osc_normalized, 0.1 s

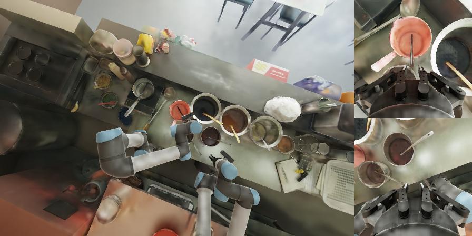R 177 -179 265, 1 2 -100, -37 -93 -2, 34. L 384 91 173, 18 18 -97, 71 -70 0, 34. Camera 252 135 1257, 12 4 -99, 35 -94 0

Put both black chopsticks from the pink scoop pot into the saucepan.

[0.000, 0.000, 0.000, 0.000, 0.000, 0.000, 0.20, 0.000, 0.000, 0.000, 0.000, 0.000, 0.000, 0.21]
